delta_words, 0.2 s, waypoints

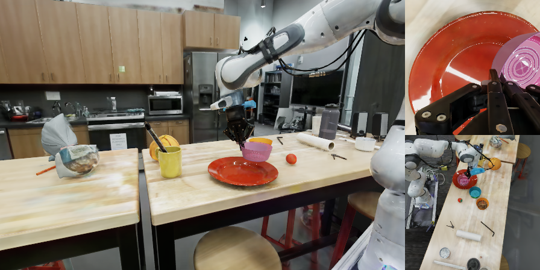R 155 239 747, 20 97 -13, 85 -24 -47, 2. Camera 330, 0 24 97, 100 1 0

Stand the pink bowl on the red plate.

R left 39 down 6 near 17 cw 1 tipright 1 close 2
